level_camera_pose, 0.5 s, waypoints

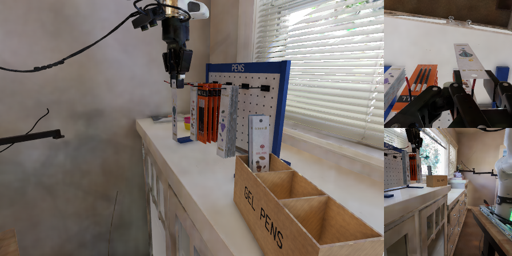R -43 41 612, 0 100 -1, -51 1 86, 33. Camera 272, 0 27 96, 100 0 0
R489510403500600499449501586033

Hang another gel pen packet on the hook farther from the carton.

R490509404500600499449501586019
